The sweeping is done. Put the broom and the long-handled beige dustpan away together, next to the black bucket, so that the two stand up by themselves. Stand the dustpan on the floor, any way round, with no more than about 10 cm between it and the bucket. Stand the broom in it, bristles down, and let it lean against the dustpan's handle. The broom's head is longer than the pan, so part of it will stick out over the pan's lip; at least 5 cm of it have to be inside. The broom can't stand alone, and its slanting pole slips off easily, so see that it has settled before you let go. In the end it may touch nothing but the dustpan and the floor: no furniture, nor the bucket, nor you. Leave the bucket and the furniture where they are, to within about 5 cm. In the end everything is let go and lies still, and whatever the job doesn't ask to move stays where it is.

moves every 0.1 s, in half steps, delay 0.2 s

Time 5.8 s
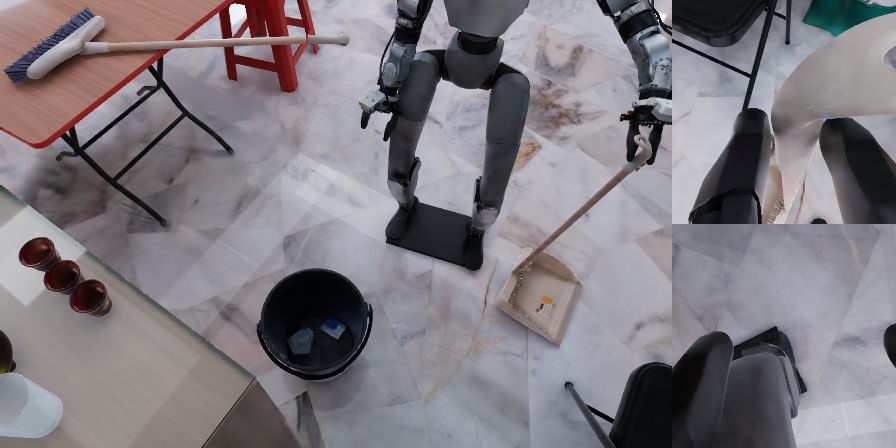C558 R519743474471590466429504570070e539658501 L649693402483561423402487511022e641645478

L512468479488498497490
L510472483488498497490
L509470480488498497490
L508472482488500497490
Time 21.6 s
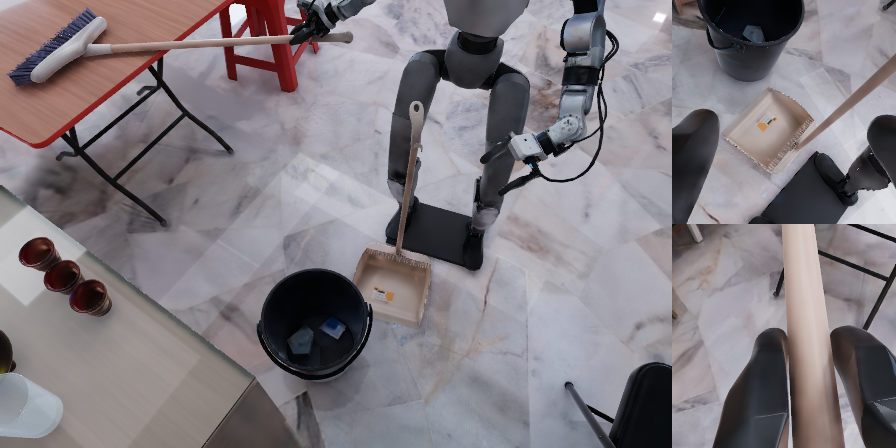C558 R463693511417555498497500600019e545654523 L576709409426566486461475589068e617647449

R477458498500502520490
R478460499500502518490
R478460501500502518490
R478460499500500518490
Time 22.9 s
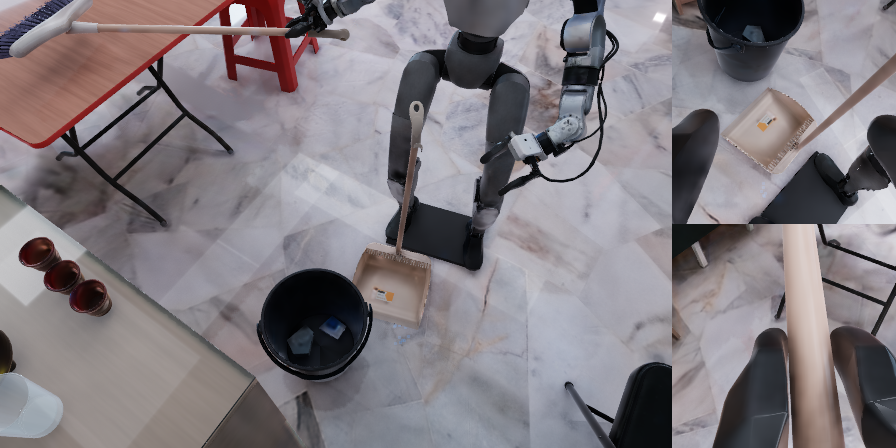C558 R461687511412548498497499600019e545654523 L576709409426566486461475589068e617647449

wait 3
R502496501500496500490
R504492502498494499490
R509482500499486497490
R513474495499480497490
R520462494499474497490
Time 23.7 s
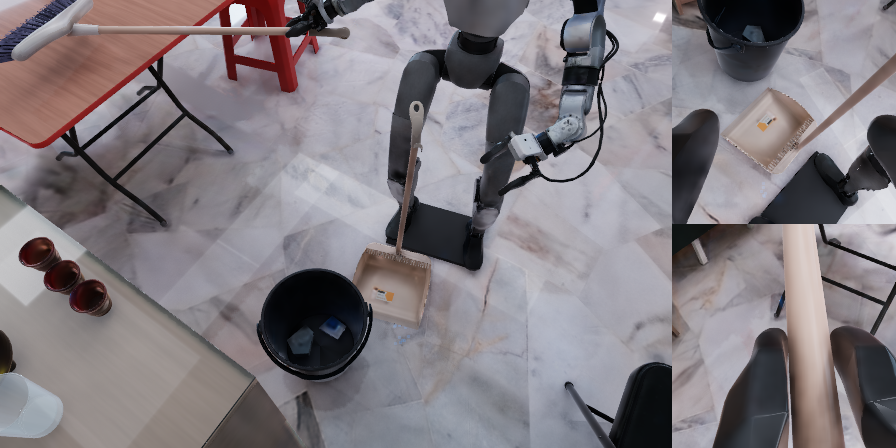C558 R461687511412548497496499600019e546654524 L576709409426566486461475589068e617647449

R525456489497470496490
R530452488497466496490
R534450485499466497490
R537450486500468496490
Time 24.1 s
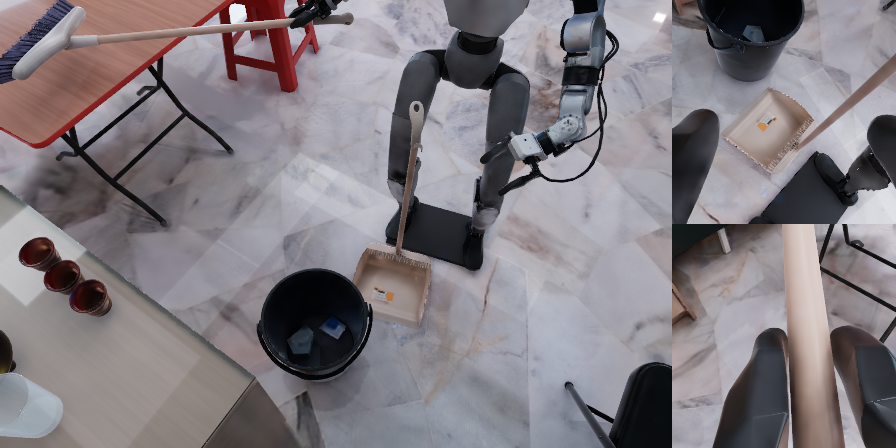C558 R465681512415550484480498598019e548649531 L576709409426566486461475589068e617647449

R538450489500472496490
R541452488499472493490
R544454490499474493490
R548460487499474488490
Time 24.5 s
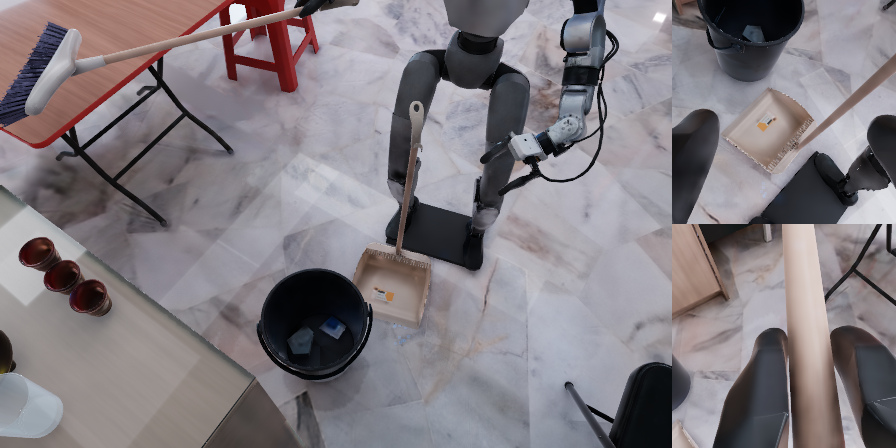C558 R472672510421552468460497592019e551642538 L576709409426566486461475589068e617647449

R551464484498476486490
R553472481500480482490
R557482478500484476490
R556496480502488472490
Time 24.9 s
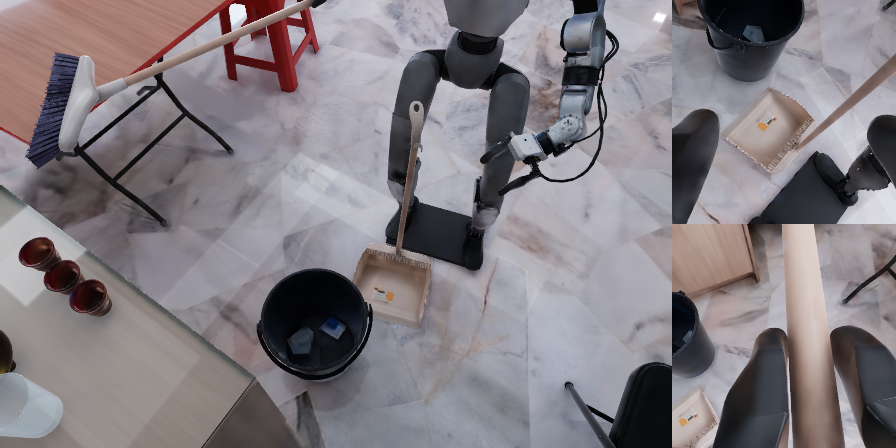C558 R480665507431557456445498583019e553635544 L576709409426566486461475589068e617647449

R555508481504492469490
R549522490506500468490
R545530494509504467490
R537536502511506467490
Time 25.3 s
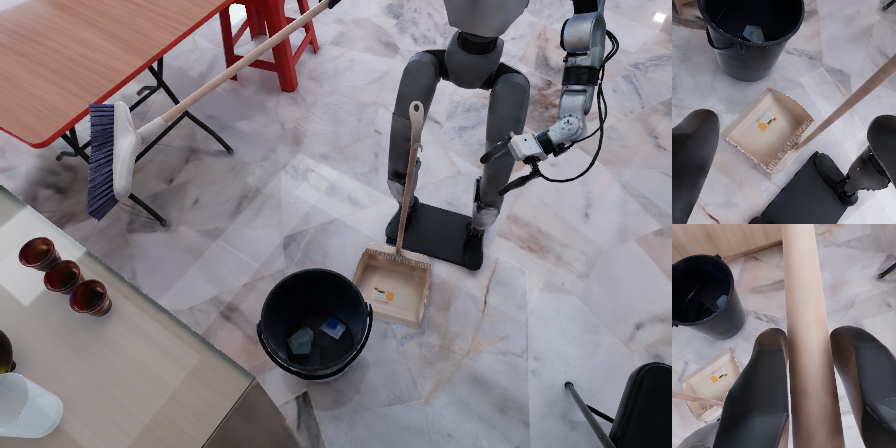C558 R490663501446568450436505577019e552629547 L576709409426566486461475589068e617647449

R533542504512508466490
R530544507513508468490
R529546509513510468490e475500502
R528552515514510469490e476500500
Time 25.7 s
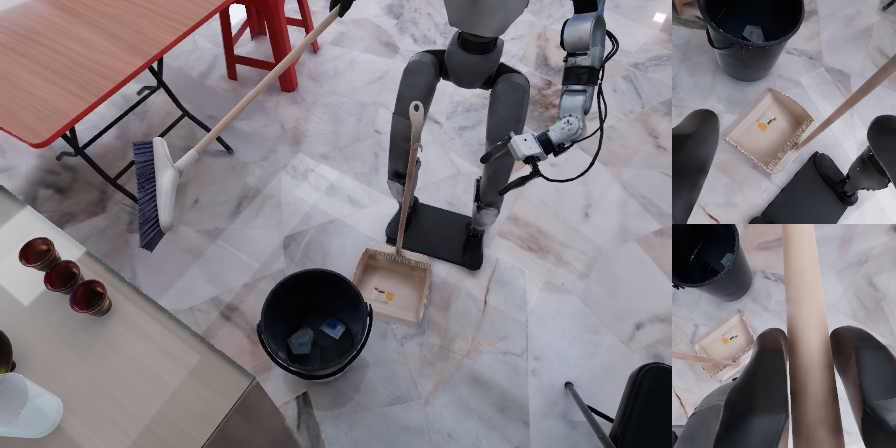C558 R495669500457579457437508577019e548629547 L576709409426566486461475589068e617647449

R528554515514512469490
R528554515515512472490
R526554514517510473490
R528554515517508473490
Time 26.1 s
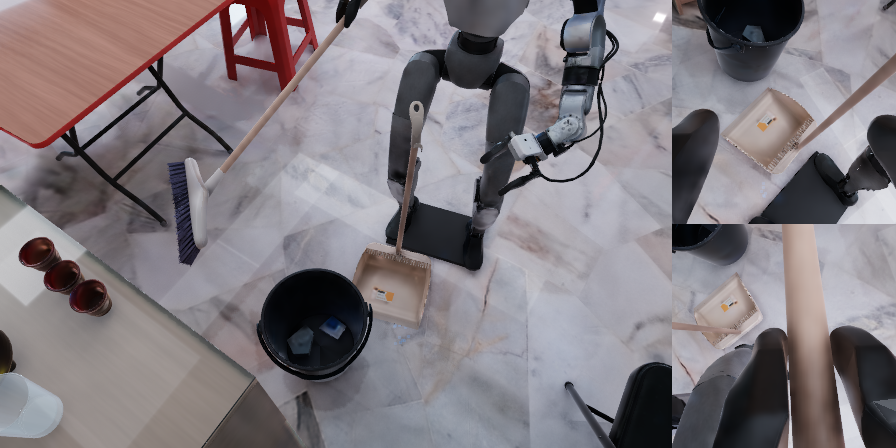C558 R499676500468588466441510580019e542630547 L576709409426566486461475589068e617647449

R534556516520506472490
R540558514520506472490
R542558513522504473490
R544558510522502473490
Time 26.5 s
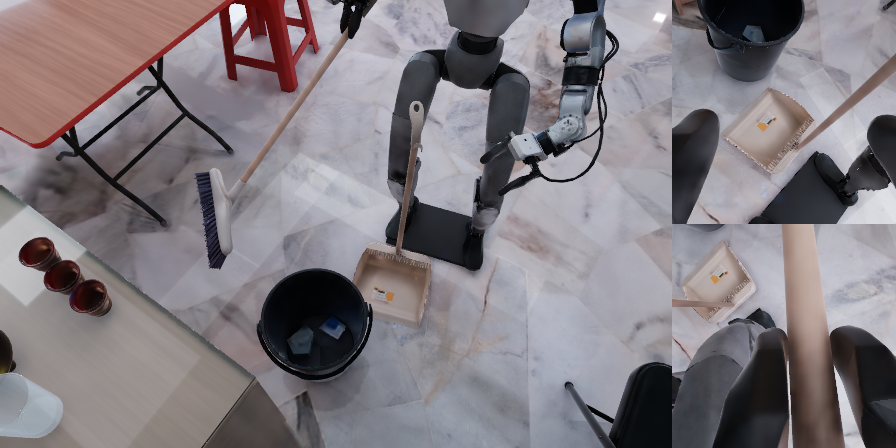C558 R502684501477594476444508582019e538633545 L576709409426566486461475589068e617647449

R547556509522500473490
R554556503520498472490
R557556500520496472490e483520479
R561556491518492471490e481524474
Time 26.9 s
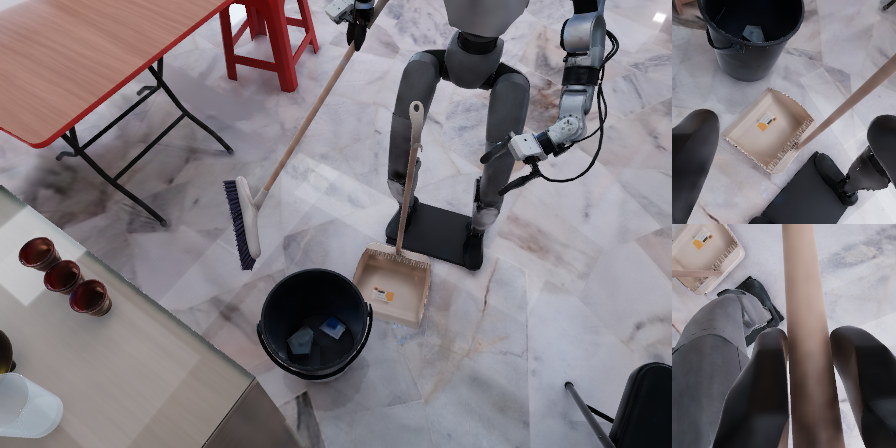C558 R506693501487598487445504583019e534638541 L576709409426566486461475589068e617647449

R563554483516492470490
R560546480512492470490
R557536478508492473490
R548526487507492477490
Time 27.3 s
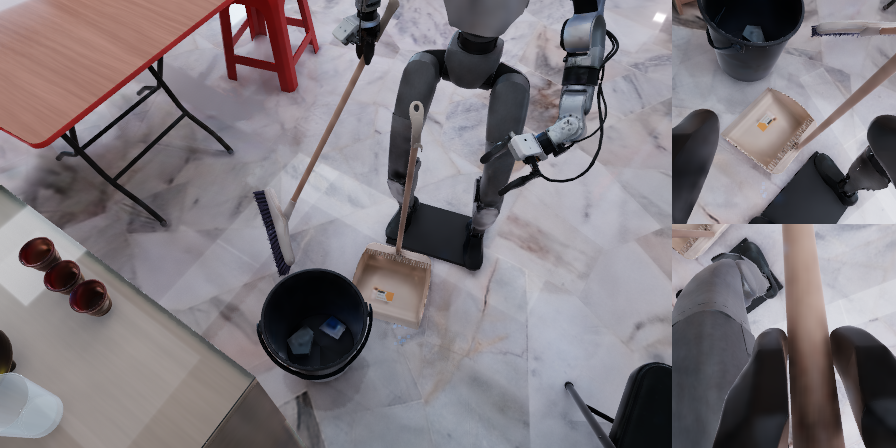C558 R513701497499600496443503582019e531642536 L576709409426566486461475589068e617647449

R542520491505492480490
R533512500505494485490
R527508504503494488490
R524506505501496489490
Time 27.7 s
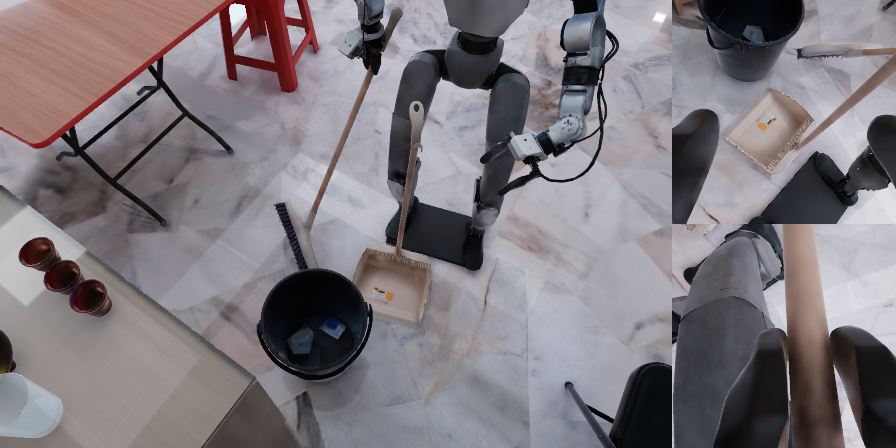C558 R517705494507600498441506581019e529645532 L576709409426566486461475589068e617647449

R522504504501496489490
R522504504501496489490
R522504506502496490490
R518502504502496492490
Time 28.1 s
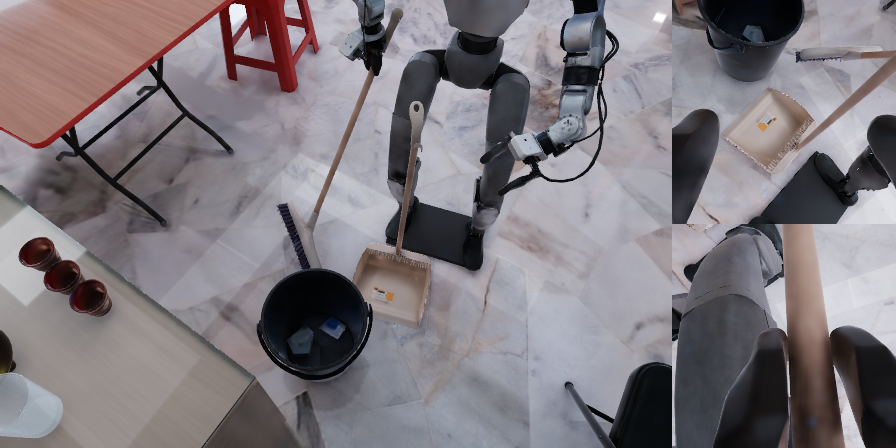C558 R518705493508600498441506580019e529646532 L576709409426566486461475589068e617647449

R513502500500496496490
R507502499
R500500500
hold
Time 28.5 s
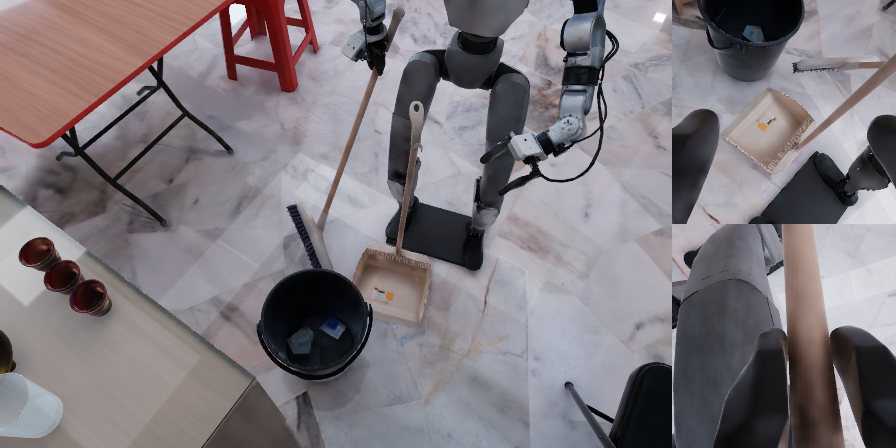C558 R520706494512599499440508579019e530646532 L576709409426566486461475589068e617647449

hold
R499502497501498498490
R503504495499496497490
R507508490501494494490
R511510485501490489490
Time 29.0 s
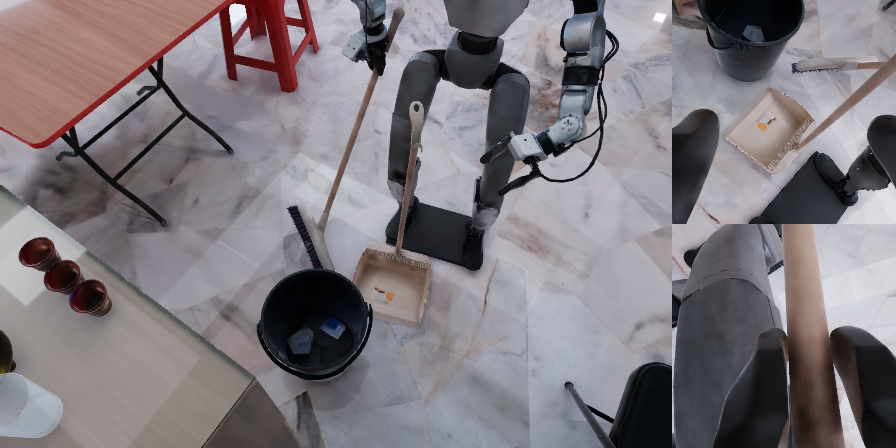C558 R520706494512599499439508579019e529646531 L576709409426566486461475589068e617647449

R512512475500488485490
R514512465499488484490
R515512454498492481490
R516510446494494480490
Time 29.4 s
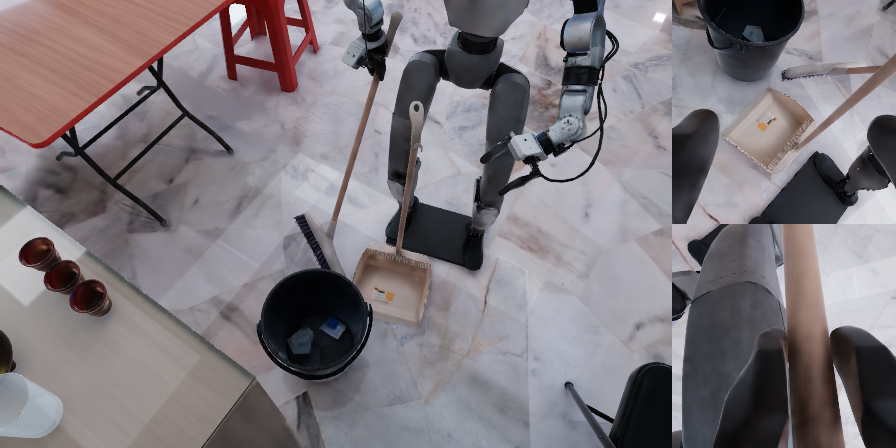C558 R521707490516599500435511575019e526648527 L576709409426566486461475589068e617647449

R513508438494496480490
R513506435493496481490
R514504427495496482490
R514500423494496484490
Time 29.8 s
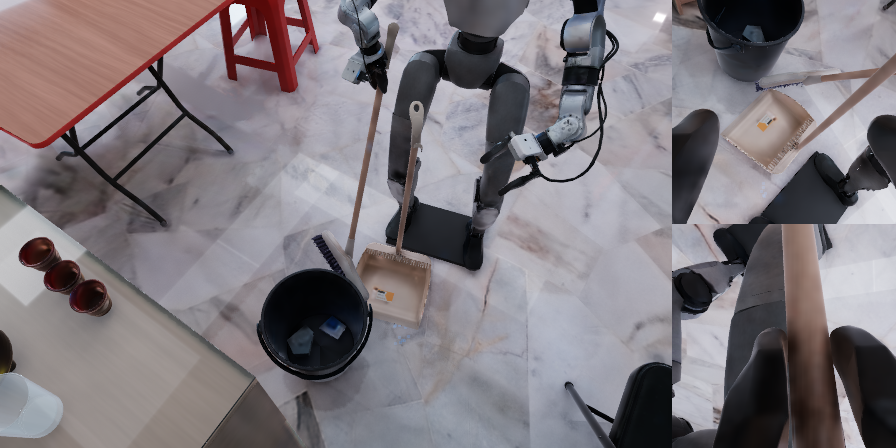C558 R522709479526597497433520572019e522650517 L576709409426566486461475589068e617647449

R517498415497498483490
R519492412499500484490
R522486411503506479490
R520480410504510478490
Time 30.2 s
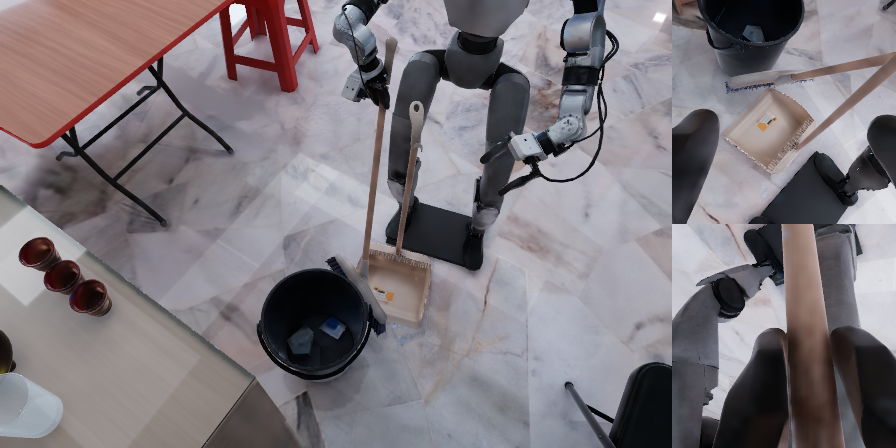C558 R523709466532594494434527570019e519651506 L576709409426566486461475589068e617647449

R519480421507520475490
R520480428508526473490
R519490449510530474490
R519498465509532476490
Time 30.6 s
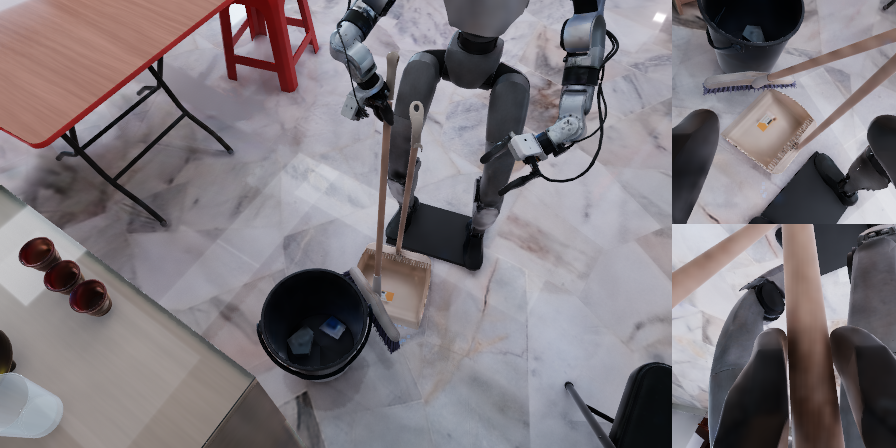C558 R525705448542590493443532576019e517648488 L576709409426566486461475589068e617647449

R519510474504534482490
R516518479504534486490
R513520477501534489490
R515524483502530492490
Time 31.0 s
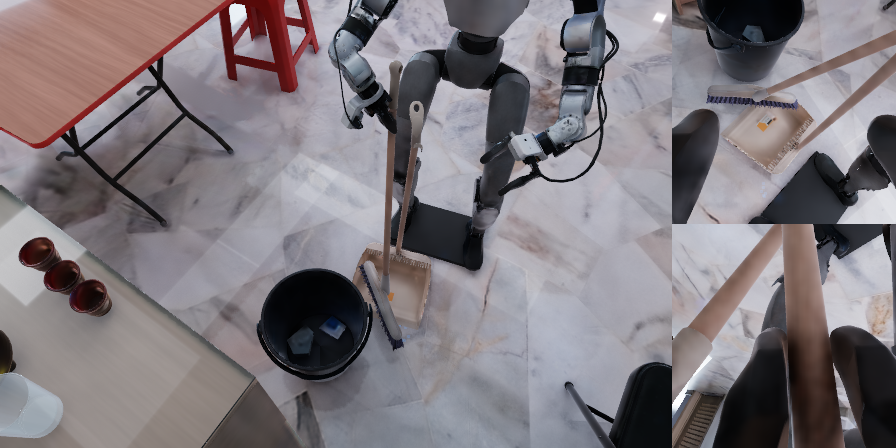C558 R527707443551586490464532587019e517645482 L576709409426566486461475589068e617647449

R518524486502520496490
R517520482500514500490
R511508481497508501490
R509500486
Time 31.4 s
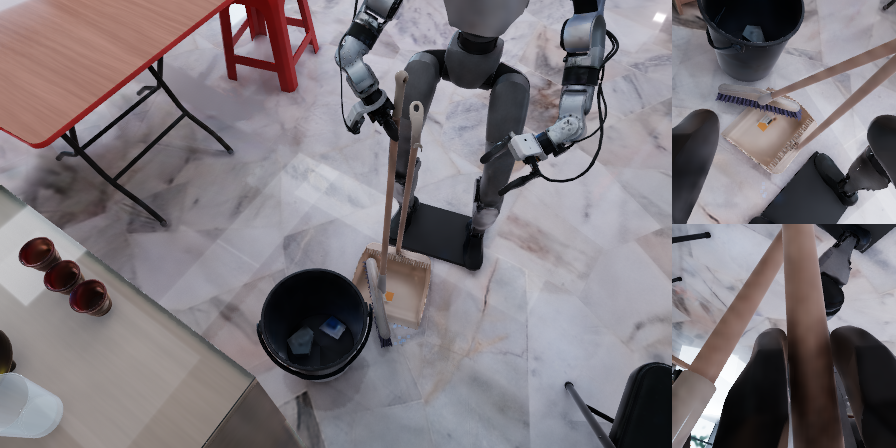C558 R529712443551584484479530593019e519647482 L576709409426566486461475589068e617647449

R504496491
R502494490
R503492488
R503492488
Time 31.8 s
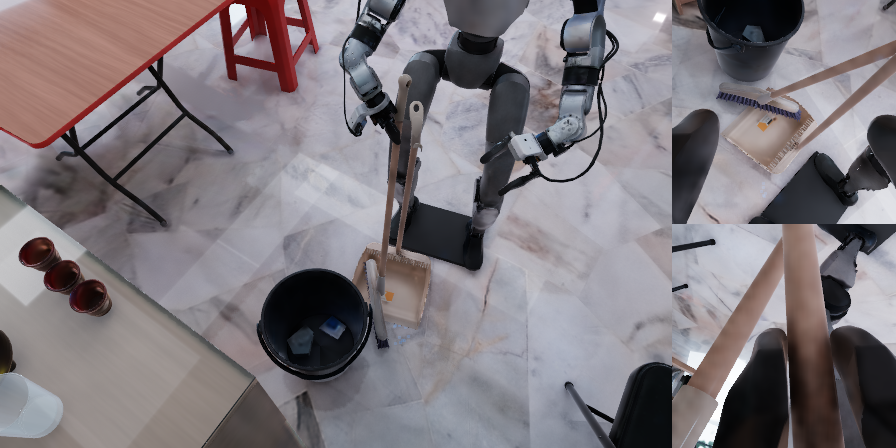C558 R530714442550585482483530594019e520648482 L576709409426566486461475589068e617647449

R503492488
R502494492
R501496494
R502496496
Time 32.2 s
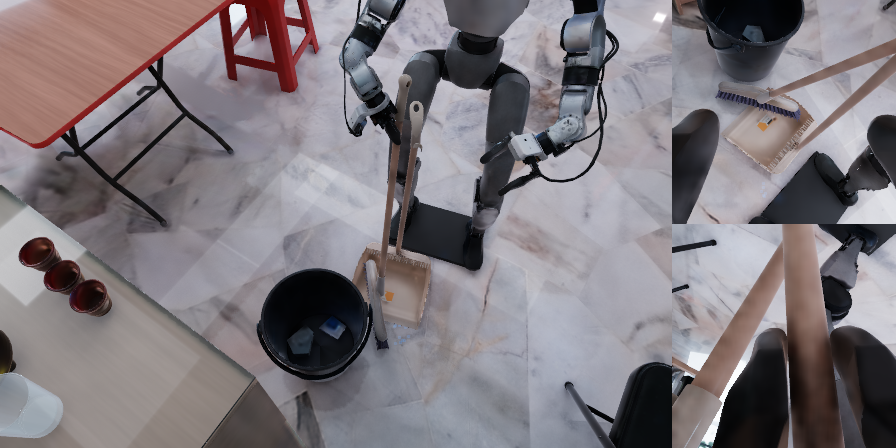C558 R530714441550585482483530594019e520648482 L576709409426566486461475589068e617647449

hold
hold
hold
hold
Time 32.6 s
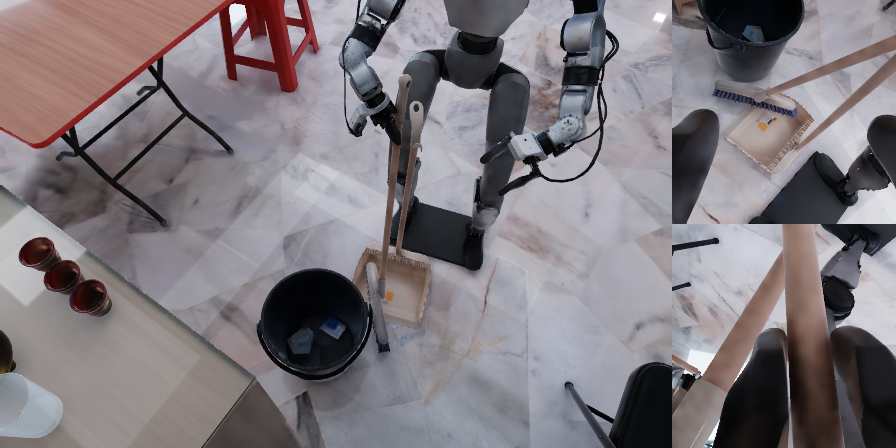C558 R530713440550585482482531593019e520648482 L576709409426566486461475589068e617647449

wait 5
R504504500
R508508502
R515514505502502501490
R518518508505502504490
R520520509505504504490
R517520506504506506490
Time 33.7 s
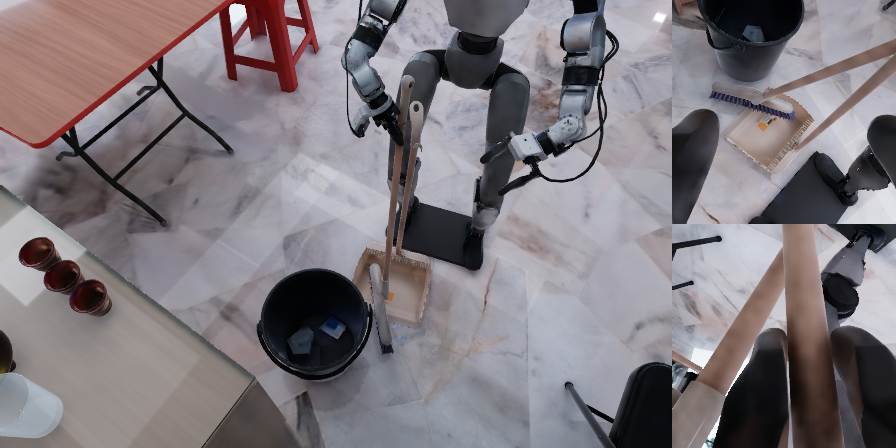C558 R533714441551584481483531594019e521649483 L576709409426566486461475589068e617647449

R517520501500504504490
R514522502
R511520505500500504490
R508520511504500506490e516506499
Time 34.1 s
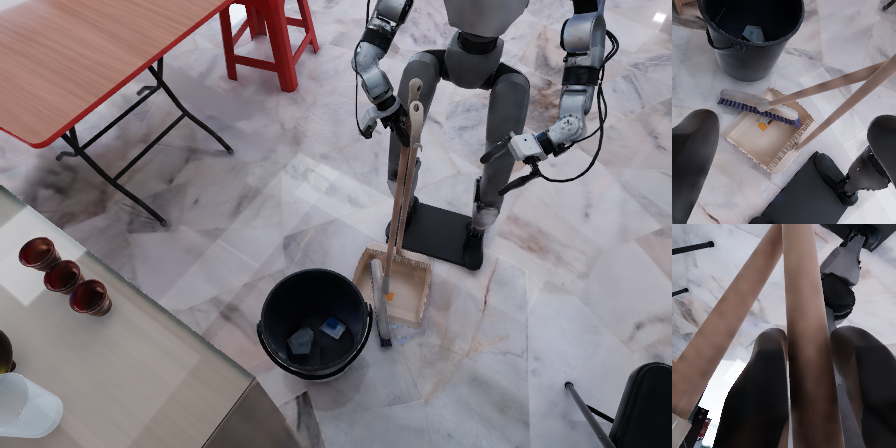C558 R536718442549585481486529595019e525652486 L576709409426566486461475589068e617647449

R504512506
R497508505
R497506507
R501506507
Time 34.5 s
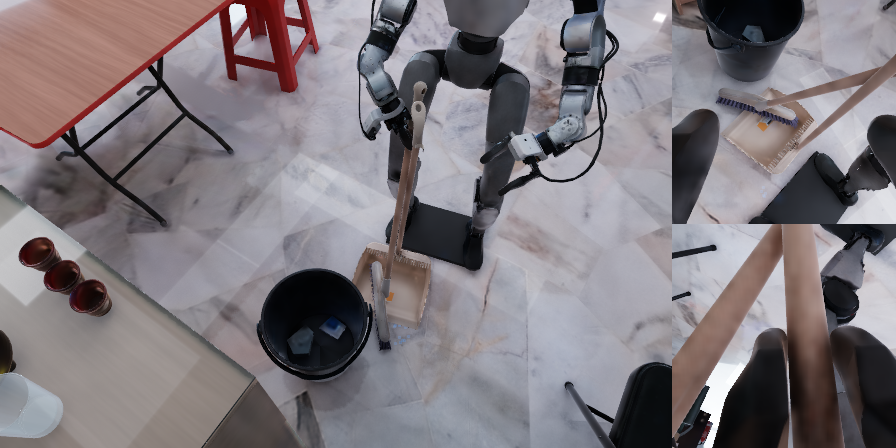C558 R538720442547586480486529595019e527653486 L576709409426566486461475589068e617647449

R501504507
R501504507
R499504506
R500504504
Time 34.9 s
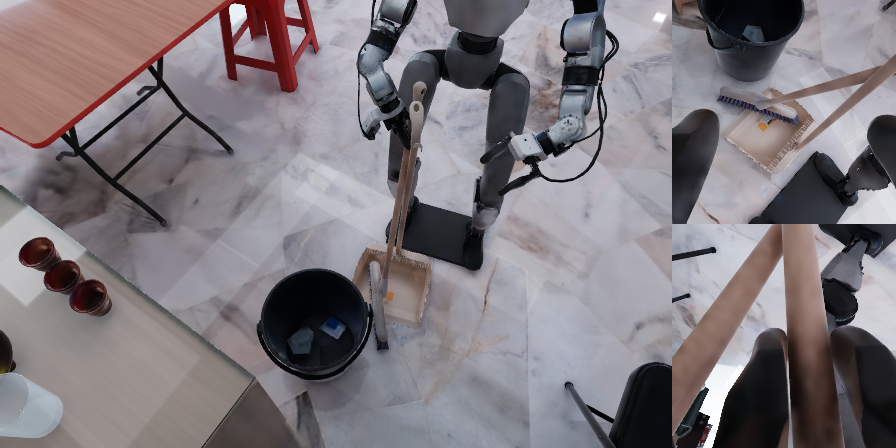C558 R538720442547586480486529595019e527653486 L576709409426566486461475589068e617647449

R500504504
R500502504
R500502504
hold
